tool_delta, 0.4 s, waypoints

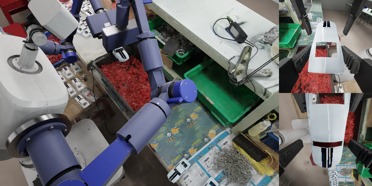R -82 641 589, -12 99 4, 86 9 51, 82. L -112 645 643, 41 51 -76, -85 -8 -52, 51. Camera 1023, 1 86 51, 100 -1 0

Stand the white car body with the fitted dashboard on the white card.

R490500488500500501501 L500500500500500500489
